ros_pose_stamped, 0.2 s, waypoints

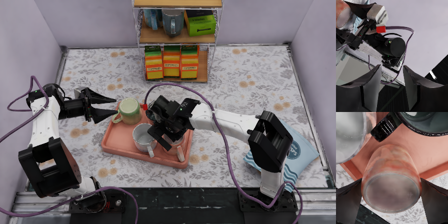R 221 28 85, 23 26 -94, 76 -65 0, 86. L 252 221 268, 34 -90 -26, 57 -2 82, 37. Camera -185 26 975, 50 2 -86, 0 -100 -3
right_pose: {position: {x: 0.2210, y: 0.0275, z: 0.0851}, orientation: {x: -0.894, y: -0.411, z: -0.161, w: 0.071}}
right_gripper: {position: 0.0862}
left_pose: {position: {x: 0.2516, y: 0.2213, z: 0.2680}, orientation: {x: 0.711, y: 0.349, z: -0.058, w: 0.607}}
left_gripper: {position: 0.0368}

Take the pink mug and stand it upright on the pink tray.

right_pose: {position: {x: 0.2176, y: 0.0231, z: 0.1025}, orientation: {x: -0.896, y: -0.412, z: -0.151, w: 0.067}}
right_gripper: {position: 0.0454}
left_pose: {position: {x: 0.2474, y: 0.2244, z: 0.2640}, orientation: {x: 0.711, y: 0.355, z: -0.054, w: 0.604}}
left_gripper: {position: 0.0357}
